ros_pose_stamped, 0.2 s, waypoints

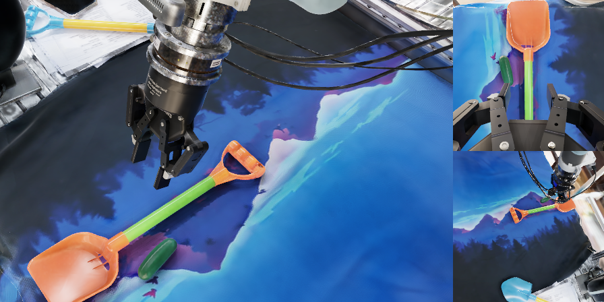R 503 206 145, 0 41 -91, 100 -2 0, 52. Camera 130 398 717, 46 -40 -79, -65 -76 1
pose: {position: {x: 0.5030, y: 0.2063, z: 0.1452}, orientation: {x: -0.699, y: -0.684, z: -0.148, w: 0.148}}
gripper: {position: 0.0516}

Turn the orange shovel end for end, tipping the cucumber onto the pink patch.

finished: true
